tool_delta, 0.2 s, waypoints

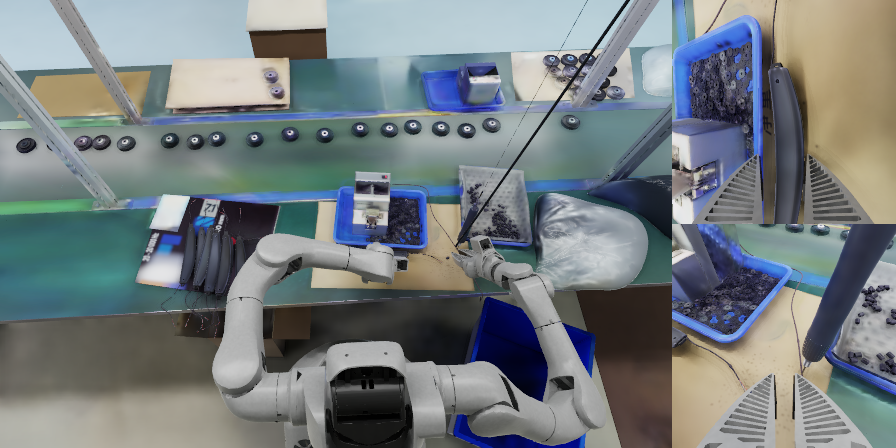R 393 1292 599, -23 77 59, 93 0 36, 21. L 110 1311 610, 5 84 54, -8 54 -84, 52. Camera 1341, -2 87 49, 100 2 0

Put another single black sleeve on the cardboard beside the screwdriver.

R498497503500499500502 L501501499500500500501
